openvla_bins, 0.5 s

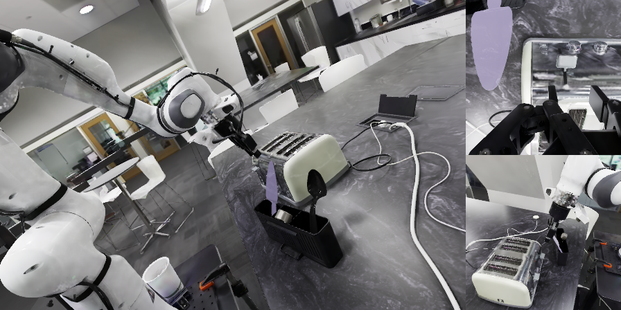R 70 -6 832, 66 64 40, -40 -15 90, 40. Camera 522, -47 -83 -30

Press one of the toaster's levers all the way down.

132 137 138 126 133 133 114
